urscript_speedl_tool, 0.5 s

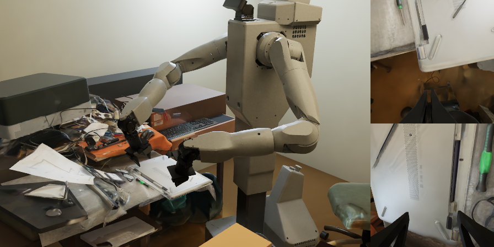R -195 811 1711, 33 93 16, -72 36 -59, 62. L -34 806 1479, -22 89 40, 89 1 46, 5. Camera 896, 0 34 94, 100 0 0

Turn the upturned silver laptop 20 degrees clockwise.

speedl(in_tool([-0.004, 0.013, 0.065, 0.00, 0.00, 0.00]), a=5) # right
rq_move(79) # right
speedl(in_tool([-0.039, 0.017, 0.089, 0.00, -0.16, 0.00]), a=5) # left
rq_move(241) # left
